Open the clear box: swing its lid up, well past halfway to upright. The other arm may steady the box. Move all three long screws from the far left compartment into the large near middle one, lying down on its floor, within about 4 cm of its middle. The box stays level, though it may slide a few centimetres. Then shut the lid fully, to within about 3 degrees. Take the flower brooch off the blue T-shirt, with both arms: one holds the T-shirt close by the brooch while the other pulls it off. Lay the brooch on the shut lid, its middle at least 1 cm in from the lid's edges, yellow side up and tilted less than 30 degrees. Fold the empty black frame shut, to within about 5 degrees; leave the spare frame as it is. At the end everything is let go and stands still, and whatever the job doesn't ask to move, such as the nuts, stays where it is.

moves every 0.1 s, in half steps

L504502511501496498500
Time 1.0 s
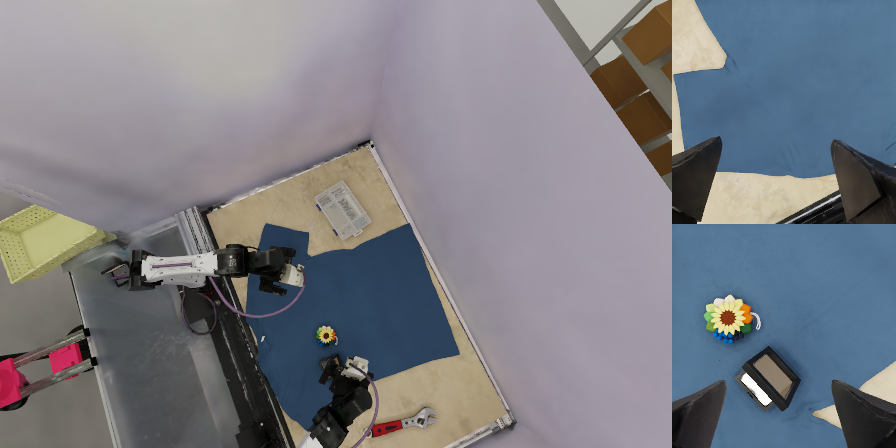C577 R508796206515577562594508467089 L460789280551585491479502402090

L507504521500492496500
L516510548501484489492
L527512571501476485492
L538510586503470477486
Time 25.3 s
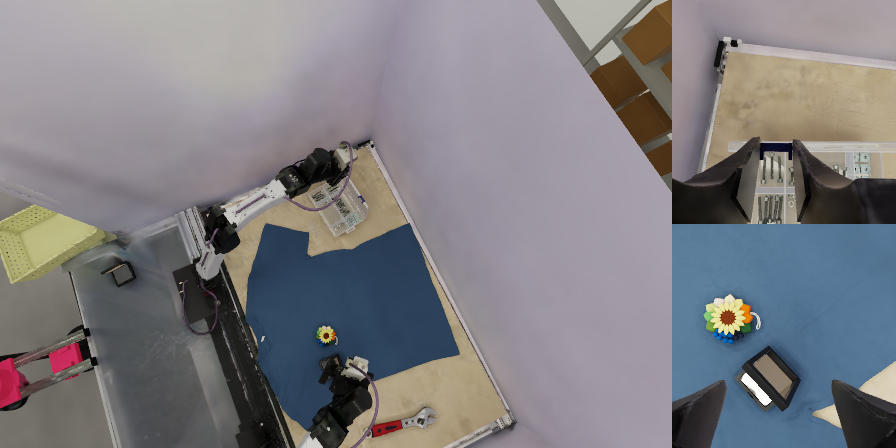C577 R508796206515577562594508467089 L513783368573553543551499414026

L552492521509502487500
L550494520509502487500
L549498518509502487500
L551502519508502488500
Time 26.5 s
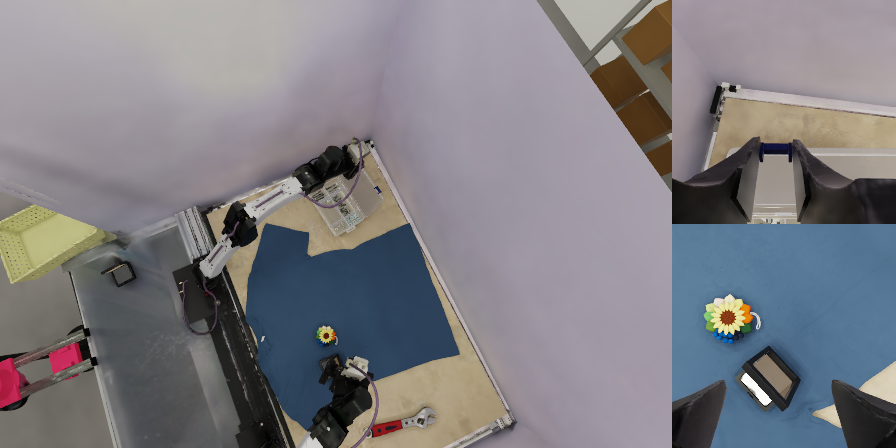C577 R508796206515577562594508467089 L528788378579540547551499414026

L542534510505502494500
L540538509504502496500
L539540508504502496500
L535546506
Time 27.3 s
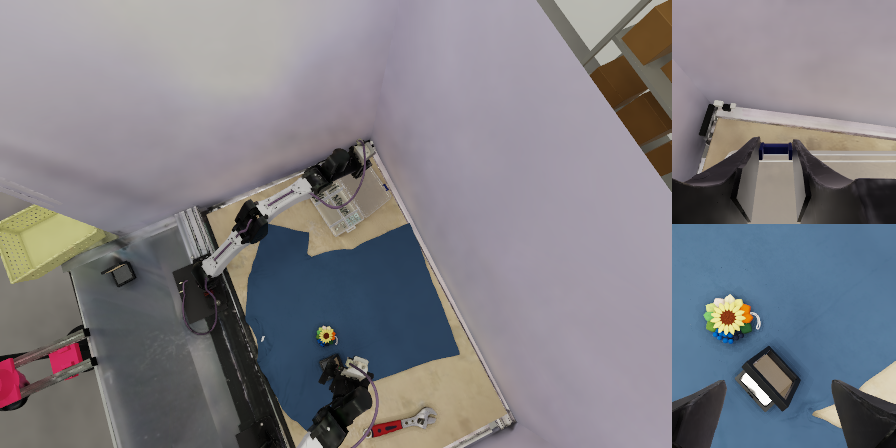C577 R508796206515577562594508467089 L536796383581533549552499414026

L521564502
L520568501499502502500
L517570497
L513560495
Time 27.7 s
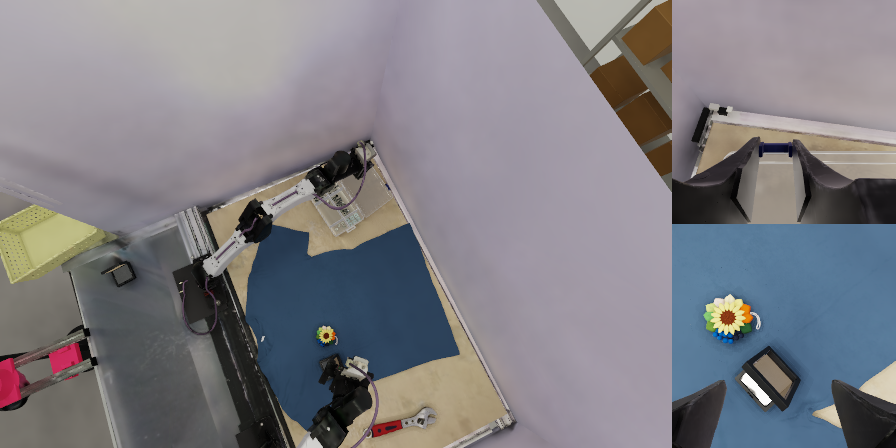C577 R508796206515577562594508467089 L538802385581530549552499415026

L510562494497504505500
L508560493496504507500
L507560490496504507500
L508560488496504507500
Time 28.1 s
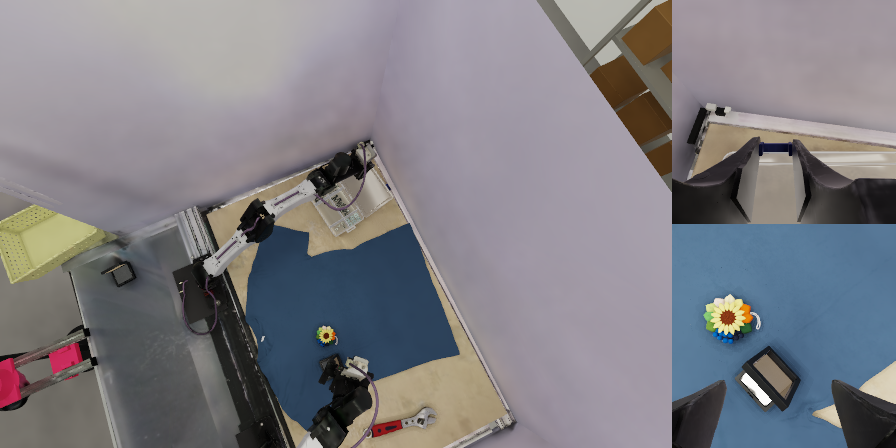C577 R508796206515577562594508467089 L539804385582529550552499415026

L506560487496504509500
L504564488495504511500
L504566488495504511500
L502568487495504511500
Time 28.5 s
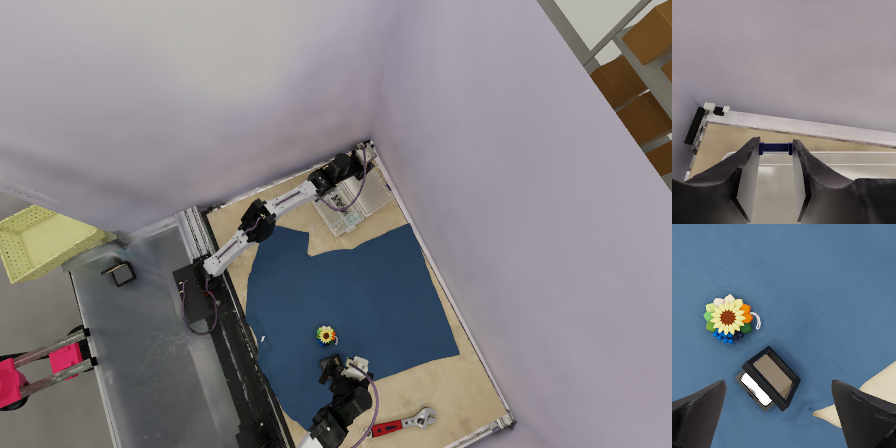C577 R508796206515577562594508467089 L539806386582529550552499415026

L503562486495504511500
L501558485495504511500
L501556485494504513514
L501554485494504513514
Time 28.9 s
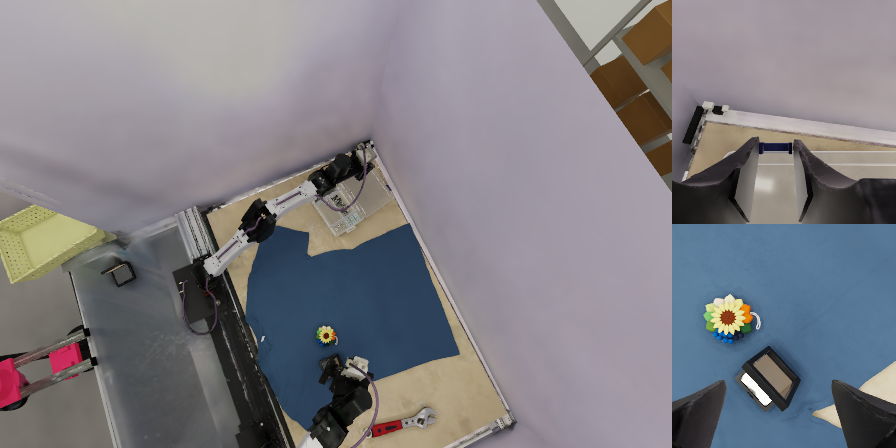C577 R508796206515577562594508467089 L539808386582529550552499415033

L502554483495504511512
L501544485495504511500
L502530487496504507500
L501520489497504505500
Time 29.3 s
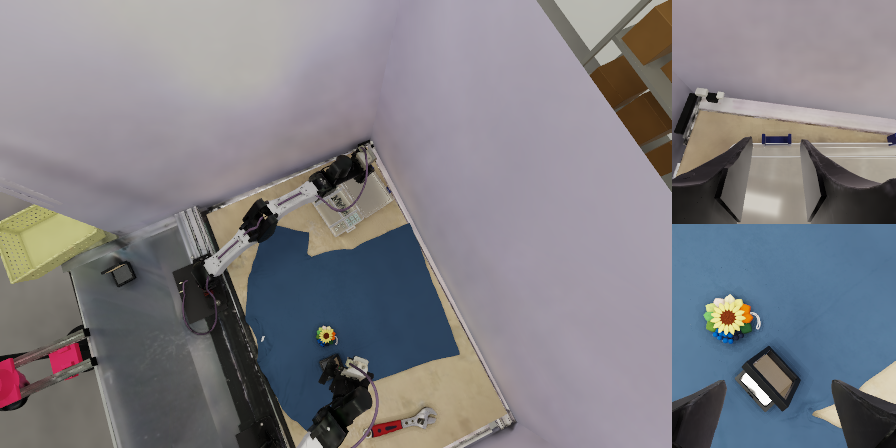C577 R508796206515577562594508467089 L538813385580533549552500415039

L502510492
L504502493
L504500496
L504500496
L504500496
L504498496
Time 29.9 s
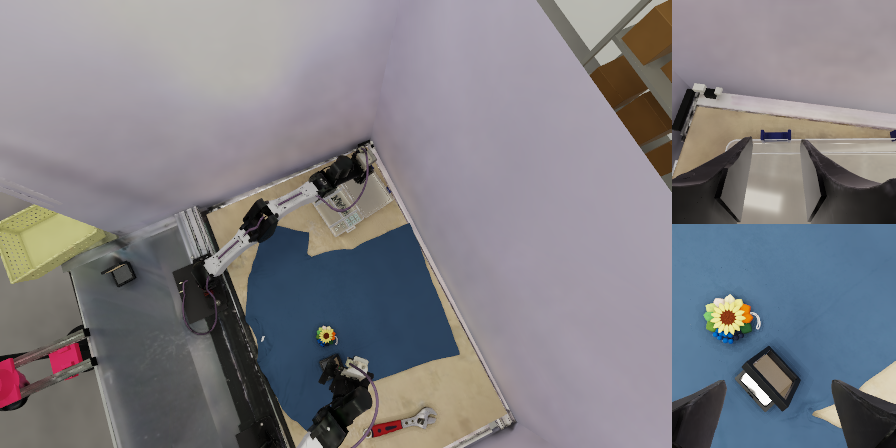C577 R508796206515577562594508467089 L538814385580535549552500414039

L504498496
L504496497
hold
hold
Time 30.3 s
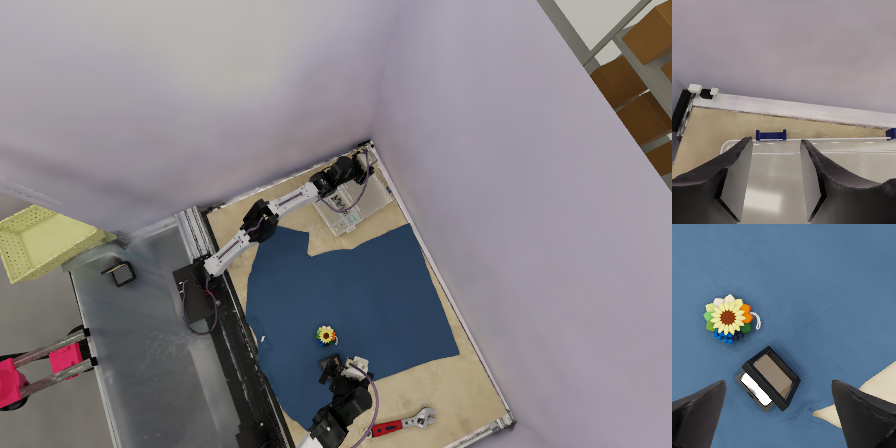C577 R508796206515577562594508467089 L539814384581535548551500414039

L499496502
L499496502
L499496502
L499496502
L499496502
L499496502
L499496502
hold
L499496502
hold
L499496502
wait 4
L496490500
L491482496
L479458488
L470422483
L456390476499498502500
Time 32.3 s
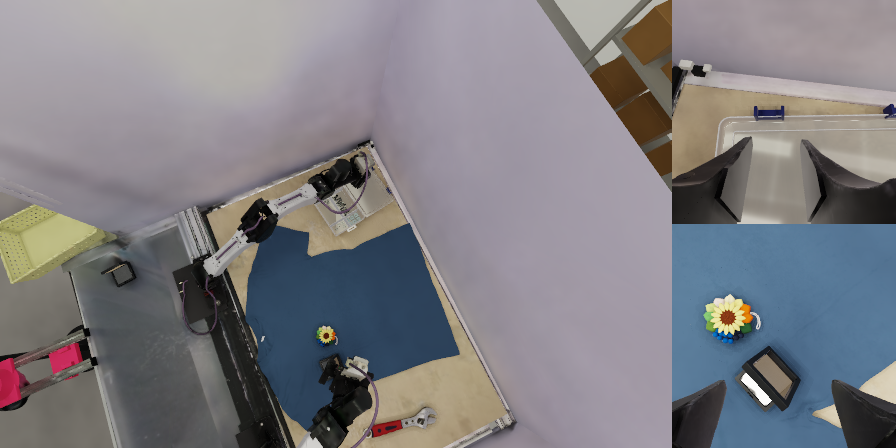C577 R508796206515577562594508467089 L535818381579539547551499414039

L449372473498500504500
L438398467492500516495
L429436463485500526495
L422472459479500539493
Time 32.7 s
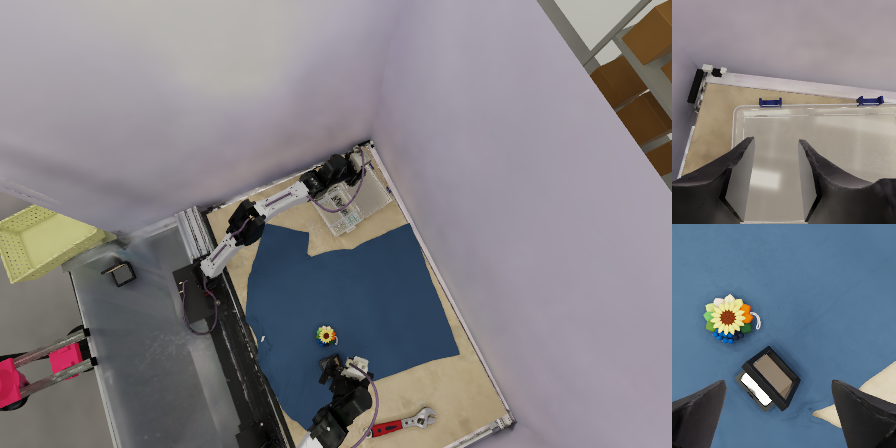C577 R508796206515577562594508467089 L529803377577544545551499414035

L410500456473500545500
L404506455471500550493
L402490458472498548495
L405466462476498544493
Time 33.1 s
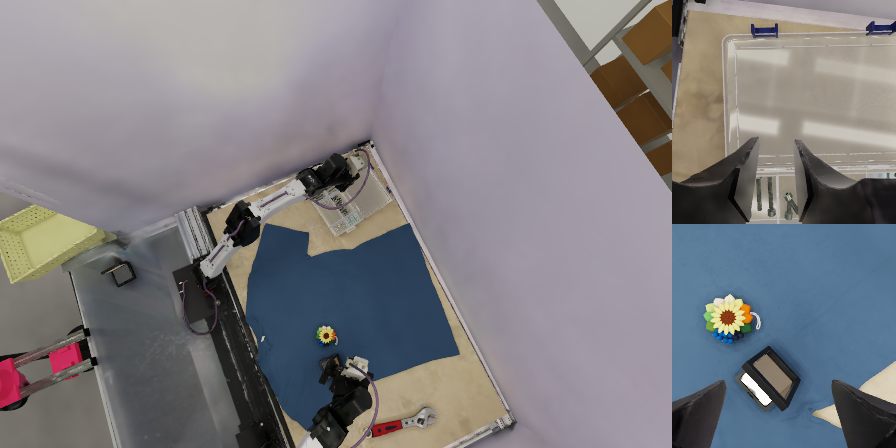C577 R508796206515577562594508467089 L518809370565567536550498414027

L408462466480498541500
L420472472483498534500
L427484475485498530500
L434496481487498527500
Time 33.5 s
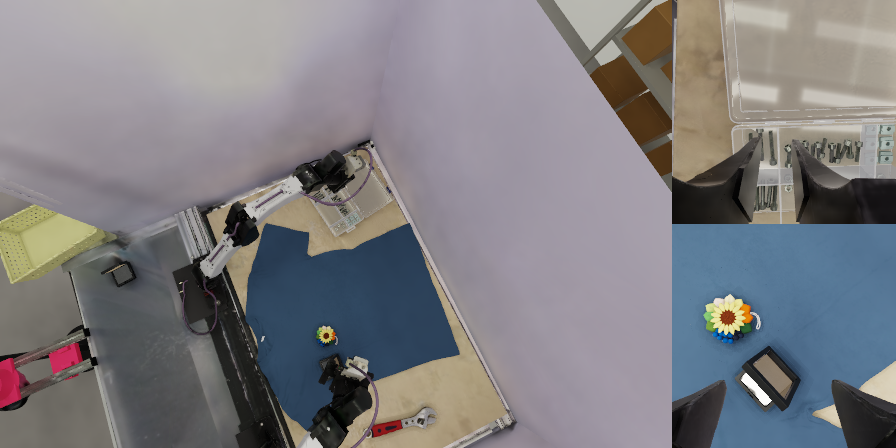C577 R508796206515577562594508467089 L510807365555579529550497414025

L439502483490498524500
L451498491493498519500
L462498497497498514500
L467498499498498513500
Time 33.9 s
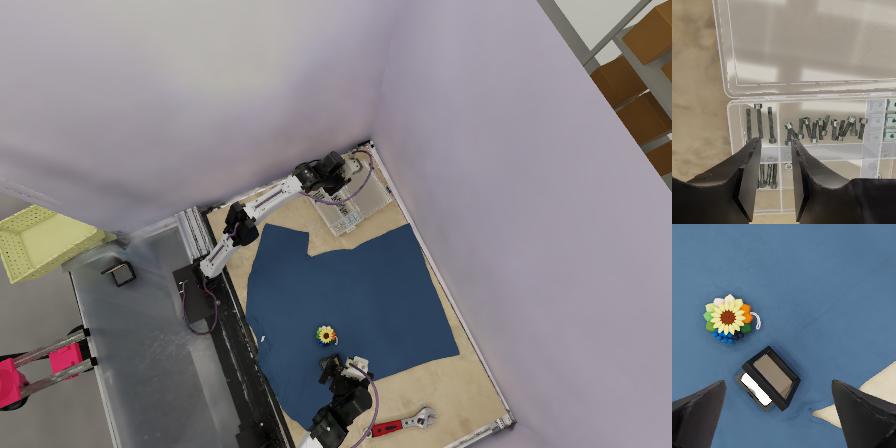C577 R508796206515577562594508467089 L505809362549584525550497414025

L470500503499498511500
L470504503499498511500
L469508500499498511500
L467512499499496511500
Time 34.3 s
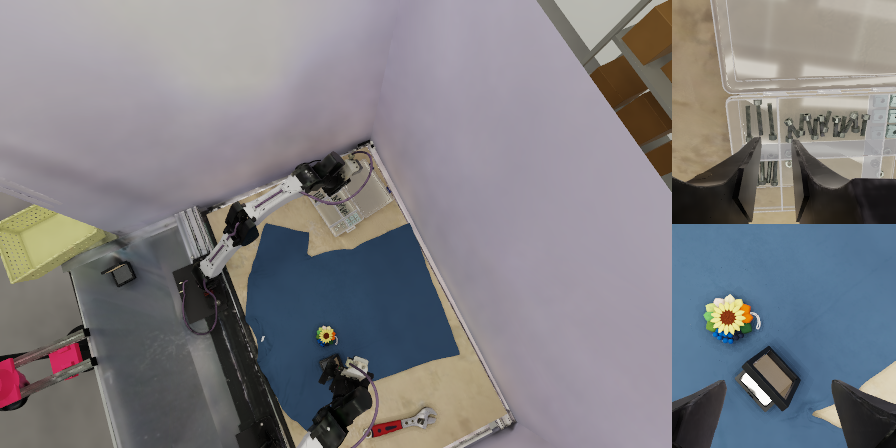C577 R508796206515577562594508467089 L504811361547585524550497413025

L468508502499496511500
L477490506502496505500
L483476512
L484476510
L484476510
L484476510
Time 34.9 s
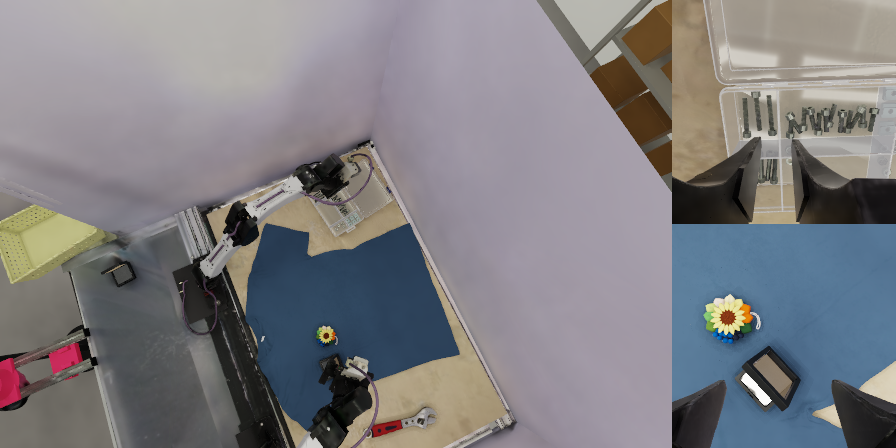C577 R508796206515577562594508467089 L502814361544587523551497414025

L486478511
L488478507
L493480501
L496484498
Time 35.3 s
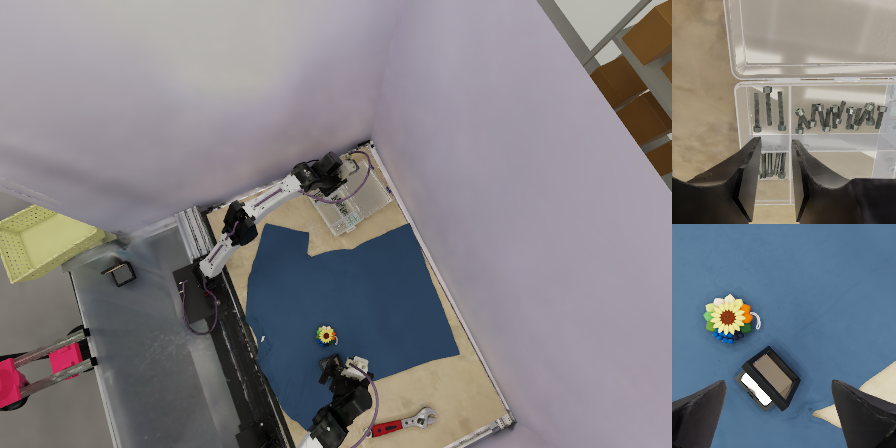C577 R508796206515577562594508467089 L500812362543587525552499415025

L500492496
L502502496
L502508496
L502508496
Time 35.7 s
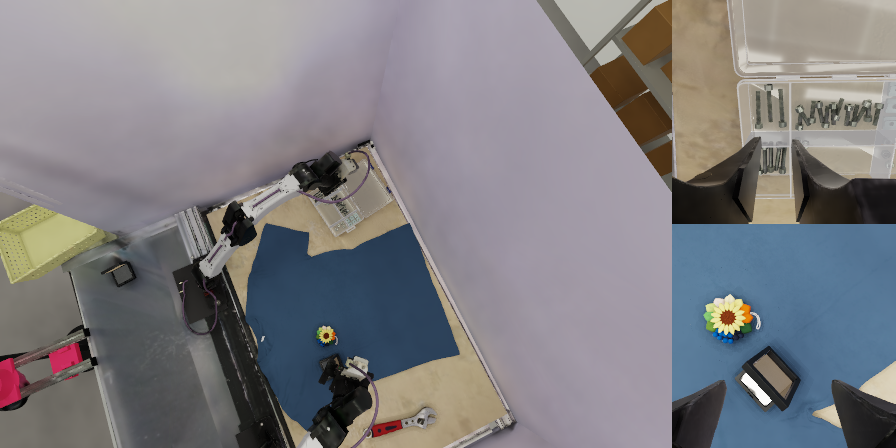C577 R508796206515577562594508467089 L500810362544586525552499414024

L504508497
L504506497
L504506497
L503506499
L503506499
L502506501
L502506501
L502506501
L502506501
L502506501
L502506501
L502506501
L504506506500500500484
L505508512501498498484
L508512520502496496489
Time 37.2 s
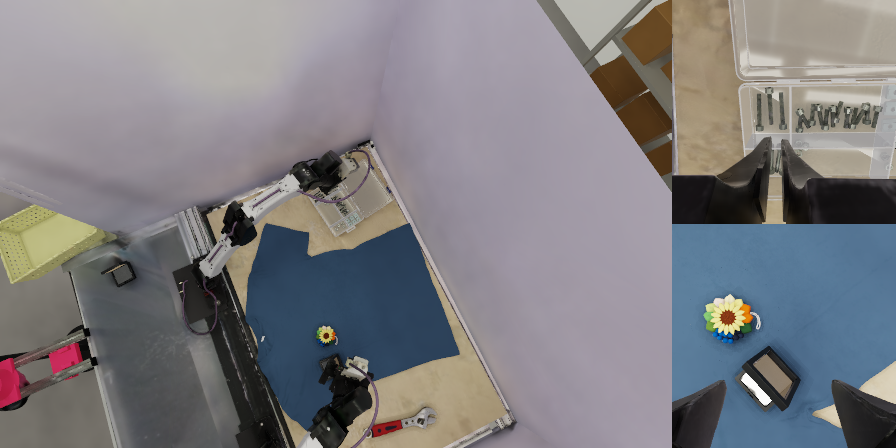C577 R508796206515577562594508467089 L501810363544586526552499414007

L509518522503496495500
L509516522503496495500
L510512521503496495500
L505508518503496495500
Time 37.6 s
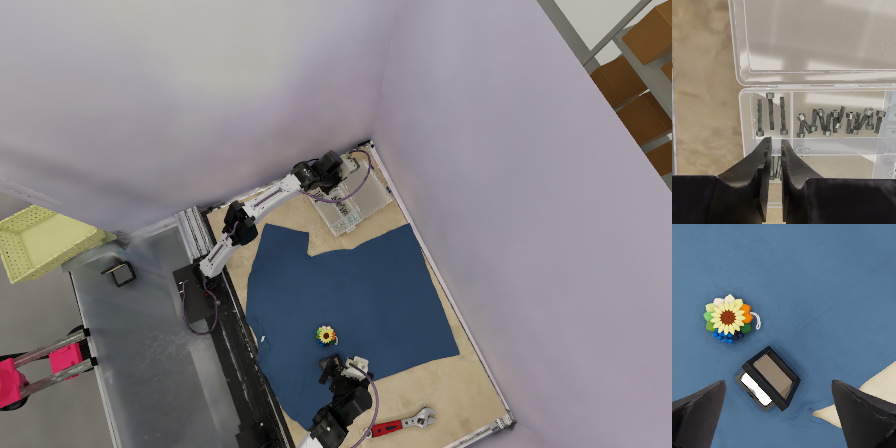C577 R508796206515577562594508467089 L501811364545586526552499415007

L505508516502496496500
L503516517502496496500
L501528516
L502542514
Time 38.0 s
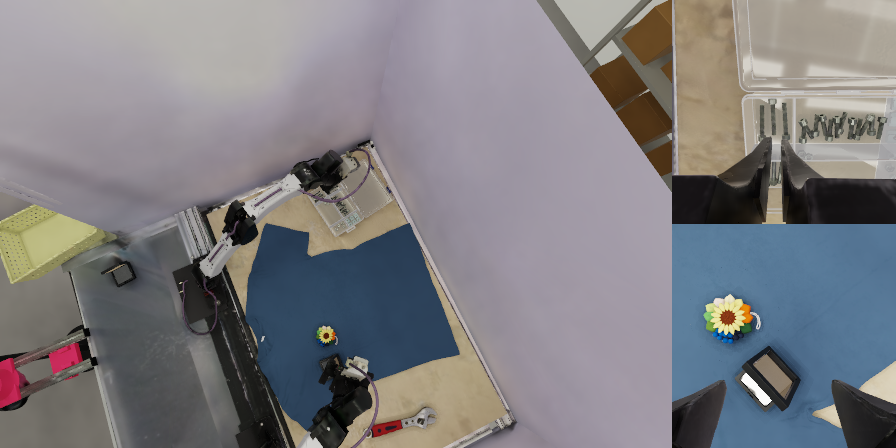C577 R508796206515577562594508467089 L502811365546585527552499415007

L497554510
L496556504
L497546505
L499538506
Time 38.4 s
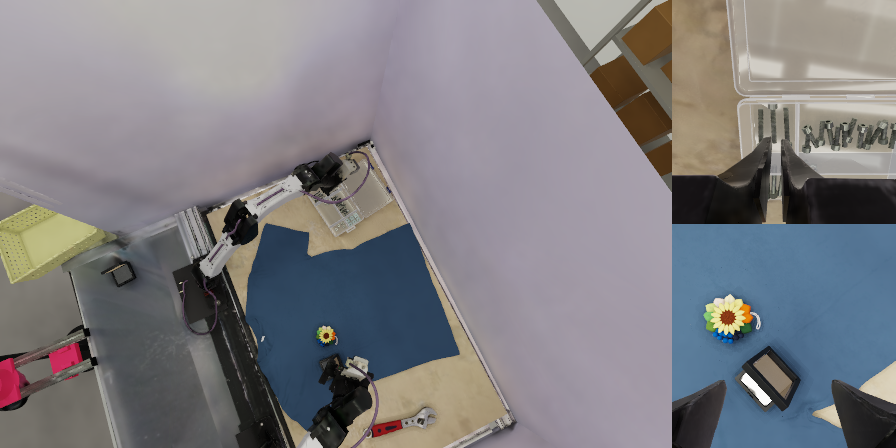C577 R508796206515577562594508467089 L502817365545585527552499415007

L498534508
L497538505
L494540504
L494542504
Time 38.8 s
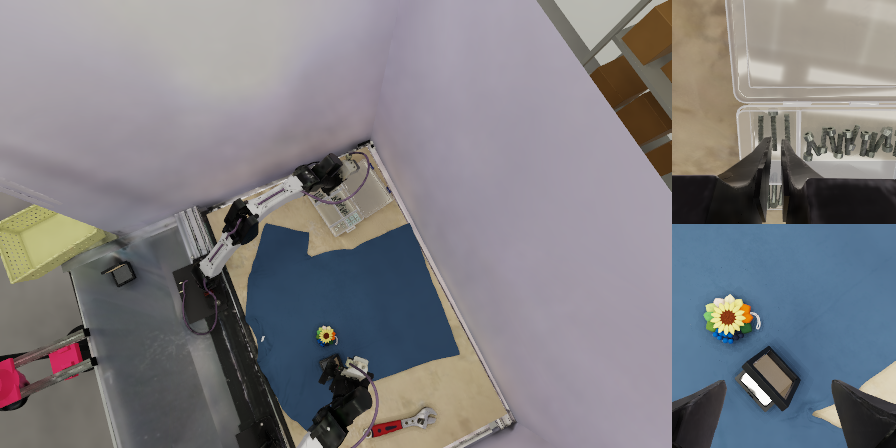C577 R508796206515577562594508467089 L503819366546584528552499415007

L495540502
L494534504
L495528502
L493526501
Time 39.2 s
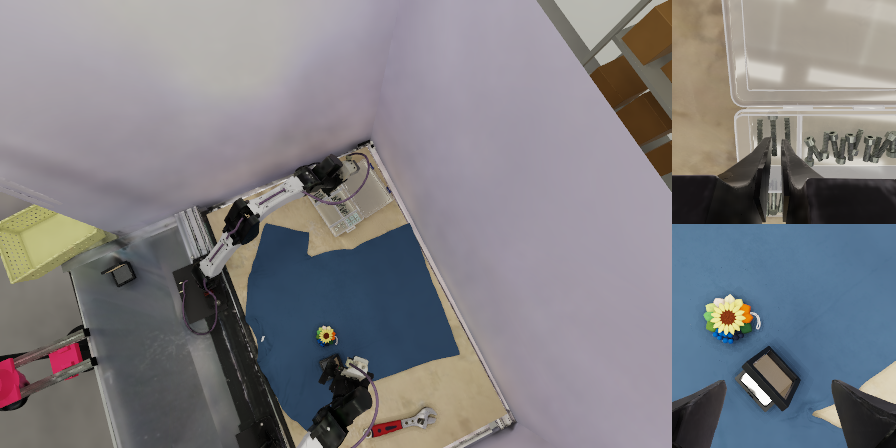C577 R508796206515577562594508467089 L503820366547584528552499415007

L491524500
L491524500
L491522500
L495512502
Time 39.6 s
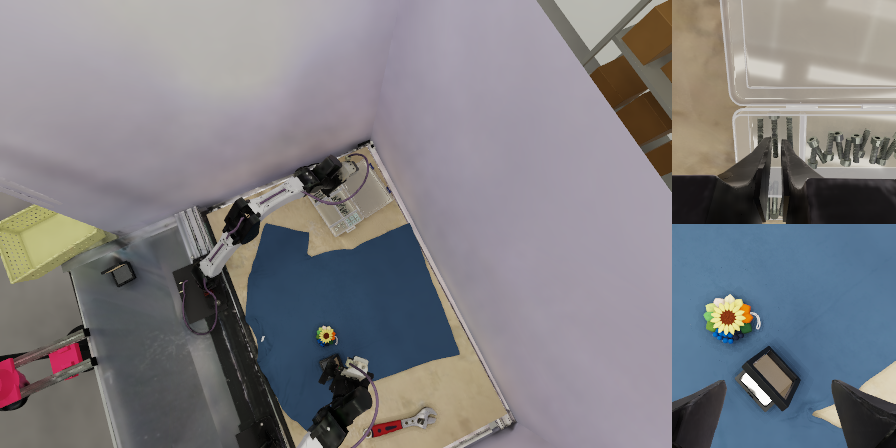C577 R508796206515577562594508467089 L502823366545585528553499415007

L497506501
hold
hold
hold
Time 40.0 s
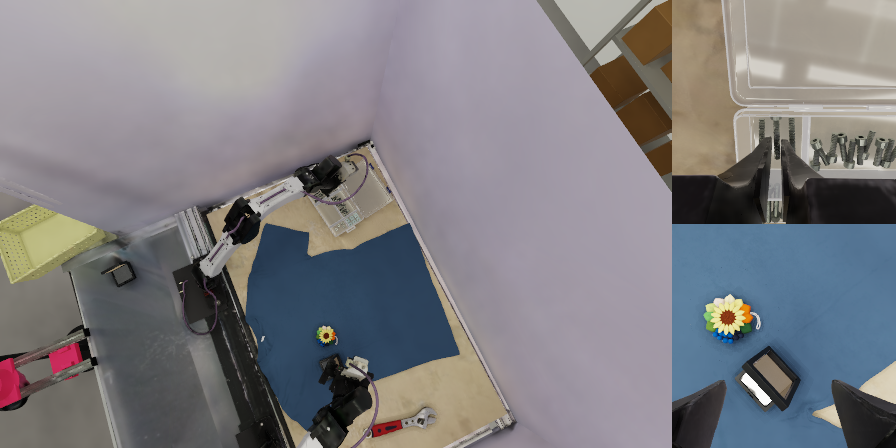C577 R508796206515577562594508467089 L502824366545585528553499415007

L501496498
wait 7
L501502498
L501506498
L501512498
L501516498
L504512502
L505506503
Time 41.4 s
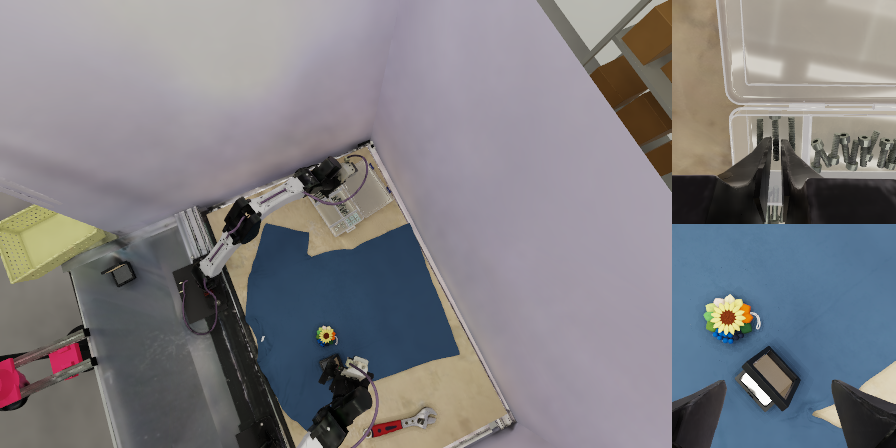C577 R508796206515577562594508467089 L501826366545585527554499416007

L505502503
L504502502
L504502502
L502504501
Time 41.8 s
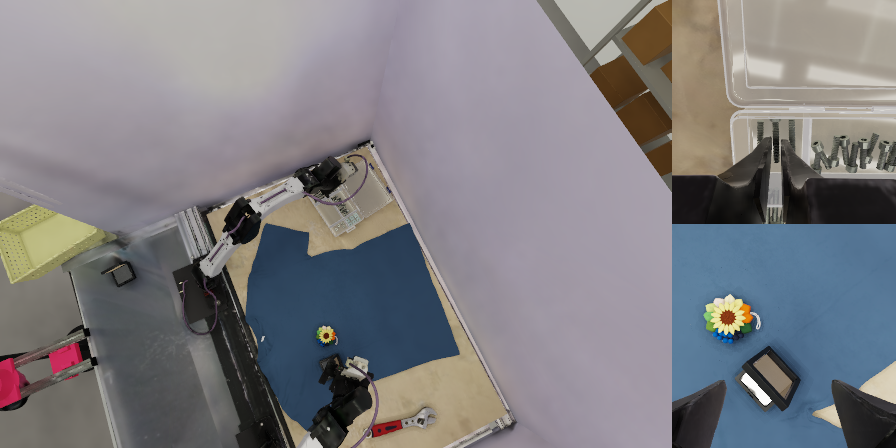C577 R508796206515577562594508467089 L501826366545585528554499416007

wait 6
L501506498
L500506500
L500506500
L498506499
L498506499
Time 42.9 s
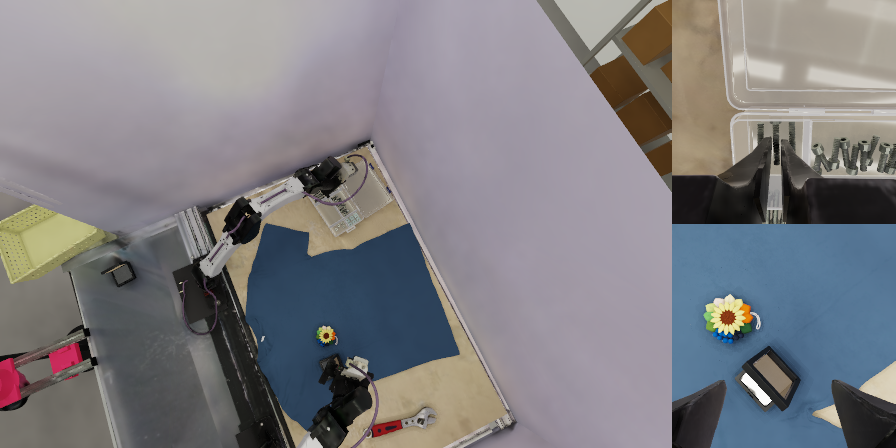C577 R508796206515577562594508467089 L502826366546584528554499416007

L499506497
L499506497
L499506497
L496506498
L498506499
L498506499
L499504497
L499504497
L498504499
L496504498
L498504499
L498504499
L498504499
L498504499
L499504497
L499504497
L498504499
L498504499
L498504499
L498504499500500500493
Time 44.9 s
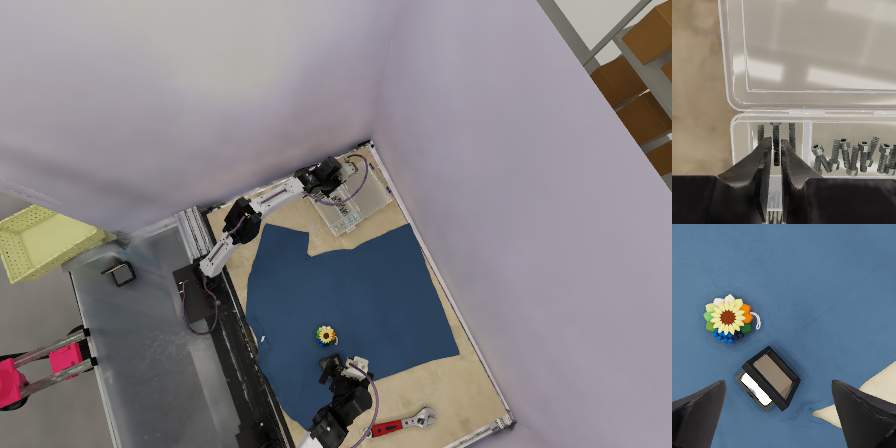C577 R508796206515577562594508467089 L502826366546584528553499415006

L498504499500500500493
L498504499499500502495
L498504499
L498504499
L498494499
L496484498
L499462497
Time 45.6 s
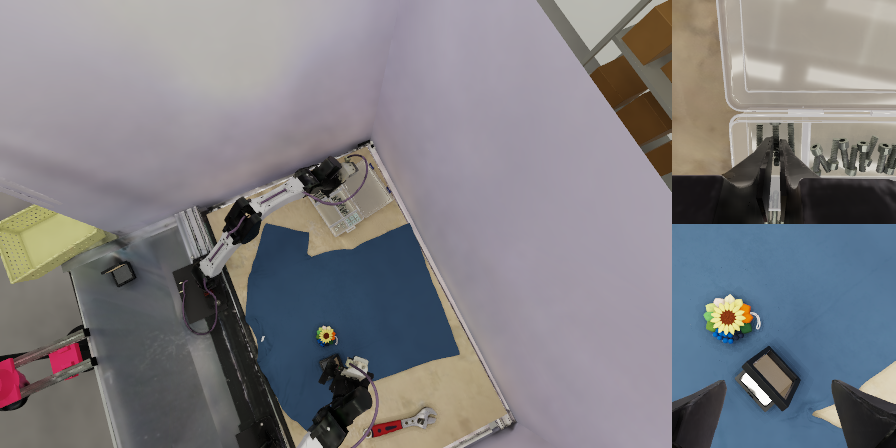C577 R508796206515577562594508467089 L502826366546584528553499415005

L500440500
L498416499
L500392500
L503382504505500494496
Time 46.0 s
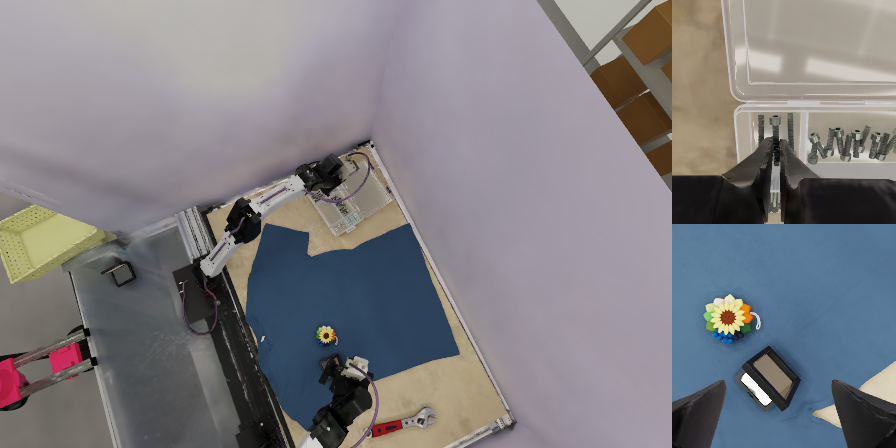C577 R508796206515577562594508467089 L501821366543586525553498415005

L503386504506500492496
L499416502505498494496
L498438499
L500448500504500496496
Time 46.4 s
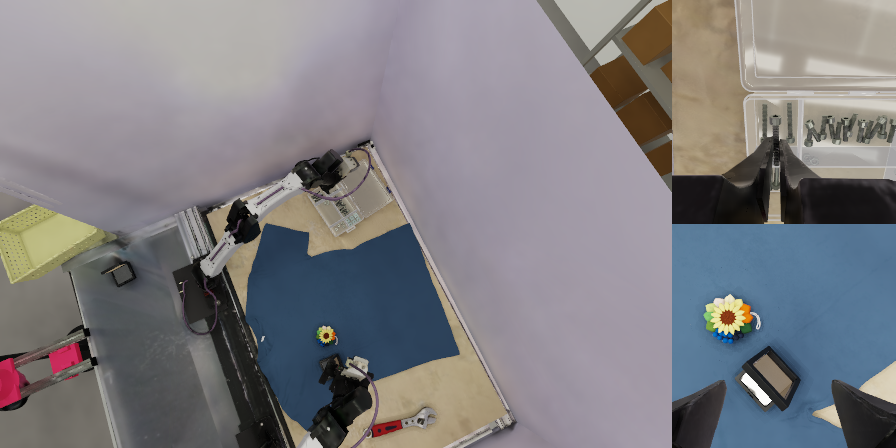C577 R508796206515577562594508467089 L501815365543587525553498416005

L504446504506498492496
L509444509507498490496
L511444510507498490496
L511446510507500490496
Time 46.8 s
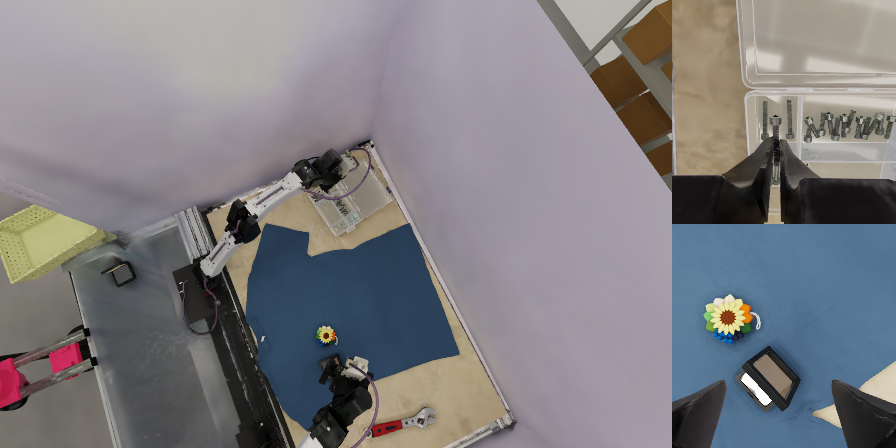C577 R508796206515577562594508467089 L501812366543586526554498416005

L508458506506500492496
L502478501
L499484497
L498484499
L498486499
L498486499
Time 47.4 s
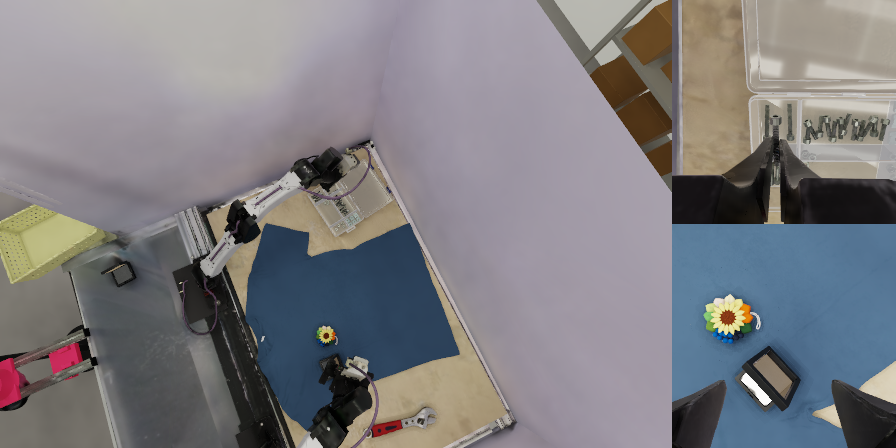C577 R508796206515577562594508467089 L502810366545585527554498416005

L498486499
L500490500
L502496501
hold
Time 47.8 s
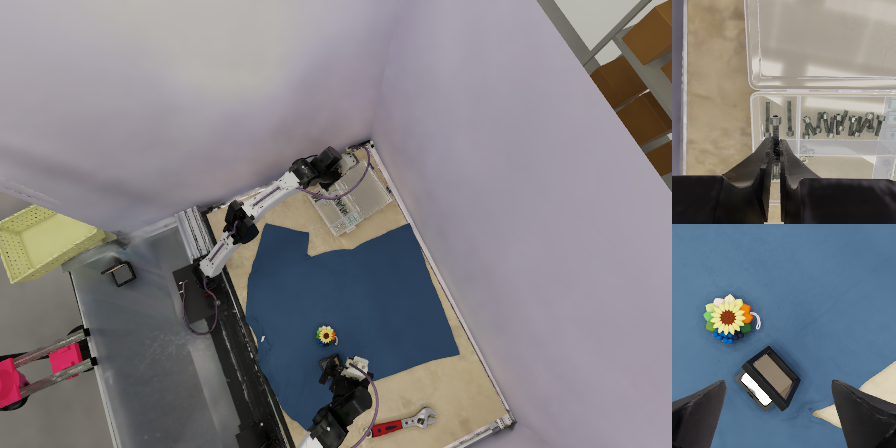C577 R508796206515577562594508467089 L501808366545585527554499416005

L504506502
L502506501
L502506501
L502506501
L504502502
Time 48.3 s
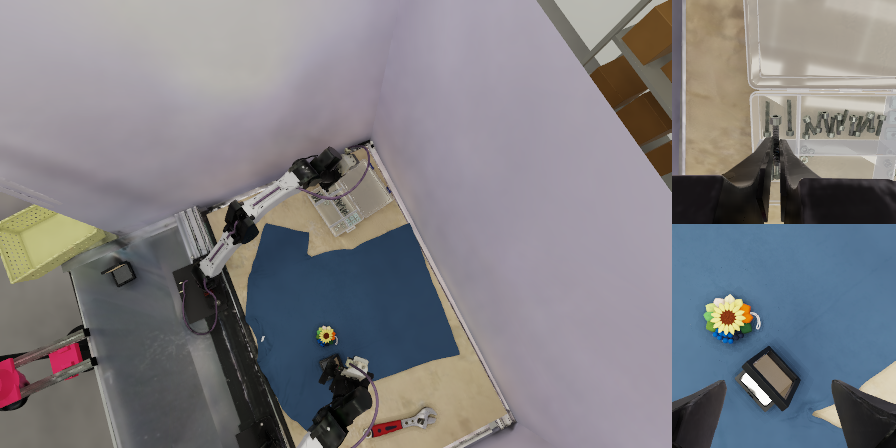C577 R508796206515577562594508467089 L501808366545585527554499416005

L503502504
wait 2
L502498492
L502496483
L499490457
L497476434
L501462411
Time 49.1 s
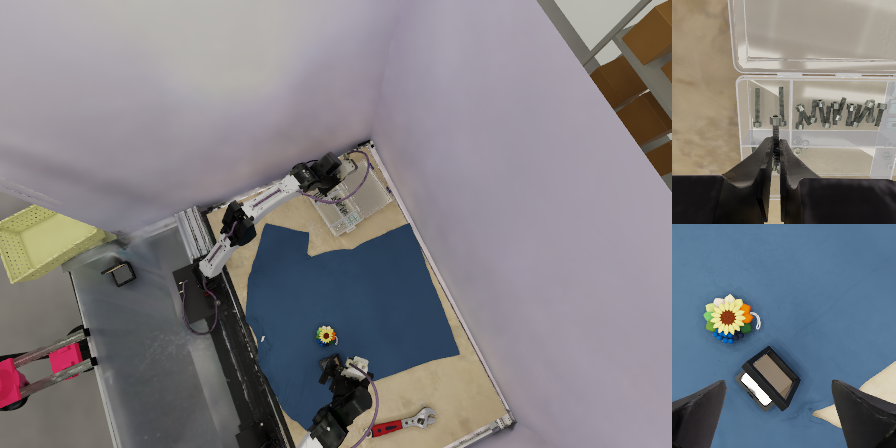C577 R508796206515577562594508467089 L499811360542587525554498416005

L510454407506502492496
L511462423507500490496
L507480428505498494496
L501496429504496496496
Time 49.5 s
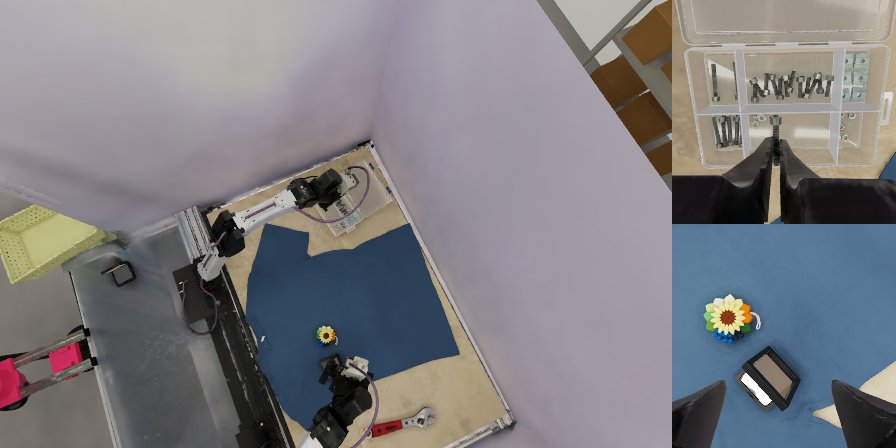C577 R508796206515577562594508467089 L500806346546585526552498414005

L498504445
L502516456
L506522470504498496496
L503546486504496497496
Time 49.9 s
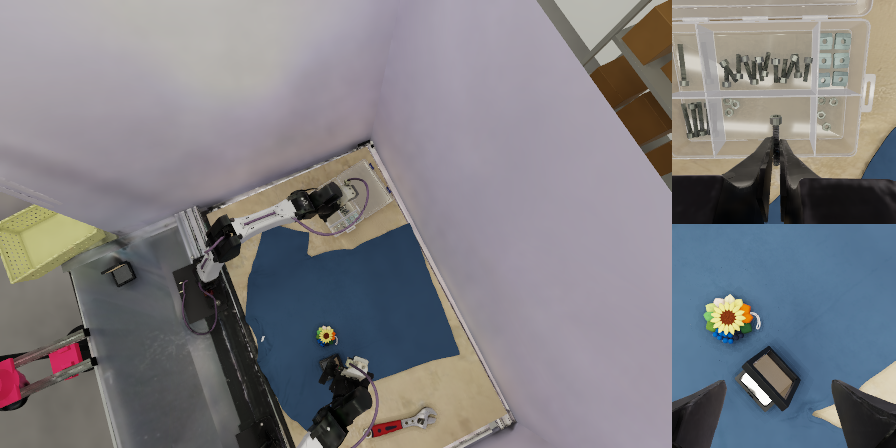C577 R508796206515577562594508467089 L500810338545585526552499414005

L502554492
L507540499
L510538503
L510538503
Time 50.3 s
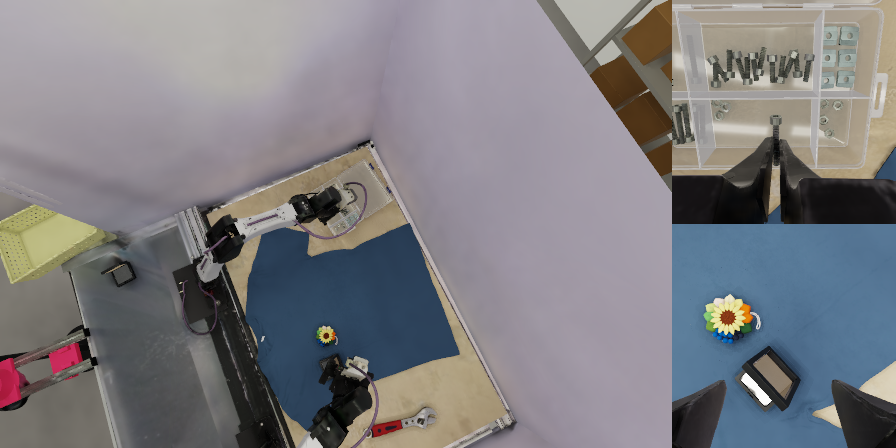C577 R508796206515577562594508467089 L500816338546584527552499415005

L506544501
L503542499
L501544498
L499548497
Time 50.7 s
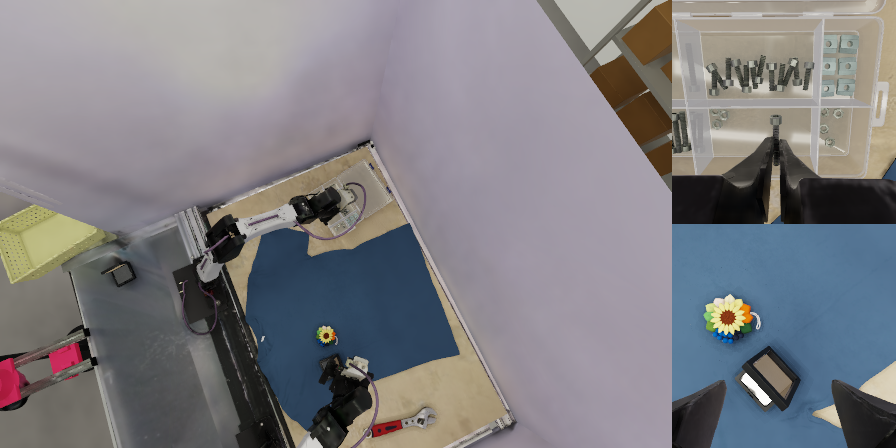C577 R508796206515577562594508467089 L501817338549583528552498415005

L497552496
L496558496496500507496
L496562496496500507496
L496560496496500507496
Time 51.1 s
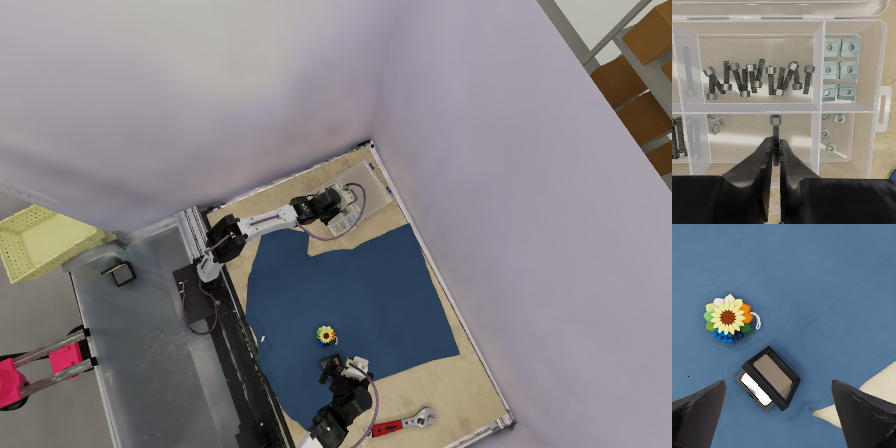C577 R508796206515577562594508467089 L502819339549582529552498415005

L494554495496500509496
L494546495496500509496
L494542495496500509496
L494540495496500507496
